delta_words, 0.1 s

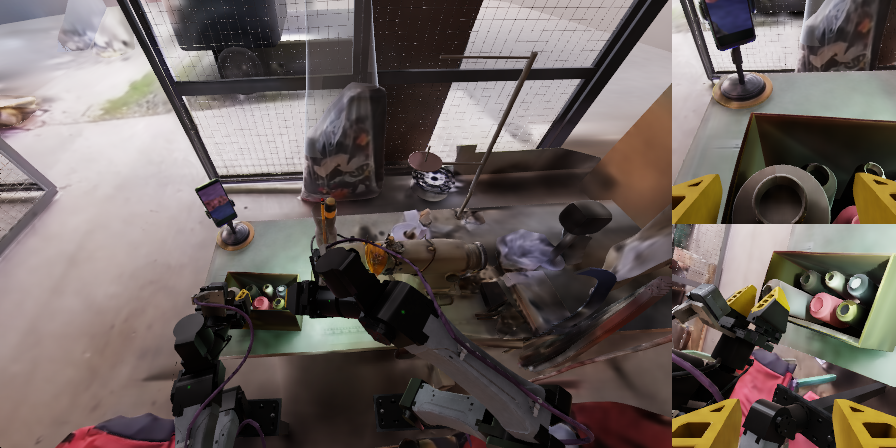R -83 525 236, -71 62 34, 70 66 27, 41. L -298 661 308, -4 28 96, 100 0 4, 64. Camera 1196, -1 77 64, 100 2 0

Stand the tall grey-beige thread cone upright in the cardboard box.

R right 0 close 1 L right 1 down 3 near 1 tipnear 1 open 1
